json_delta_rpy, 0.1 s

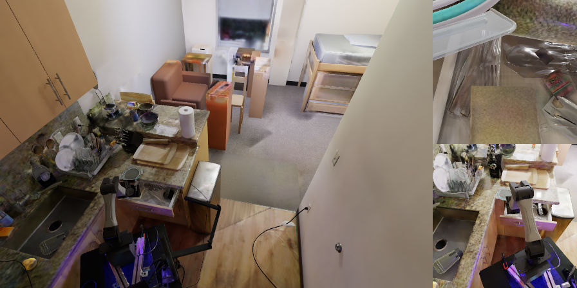R 457 -155 -82, 55 -44 -71, -48 -86 16, 56. Camera -786 -352 1499, 67 -29 -68, -40 -92 0

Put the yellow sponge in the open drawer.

{"arm": {"grip": 0.62}}
